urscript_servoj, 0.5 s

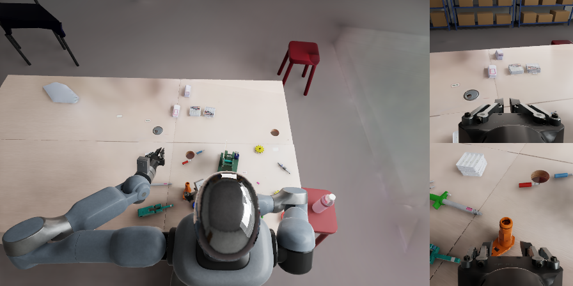R joints -19 72 -57 118 95 -20 78, 323 146 55, 48 38 -79, 47 -87 -14, 47. L joints -46 2 105 -133 -85 2 -34, 479 280 202, 86 -14 -49, -16 -99 -1, 12. Camera -116 27 1247, 52 0 -85, 2 -100 1
servoj([-0.3337, 1.2594, -0.9925, 2.0666, 1.6631, -0.3524, 1.3634]) # right
rq_move(139) # right
servoj([-0.7952, 0.0317, 1.8252, -2.3162, -1.4777, 0.0422, -0.5861]) # left
rq_move(226) # left

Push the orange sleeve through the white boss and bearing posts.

servoj([-0.3196, 1.2656, -1.0063, 2.0450, 1.6703, -0.3384, 1.3429]) # right
rq_move(142) # right
rq_move(228) # left
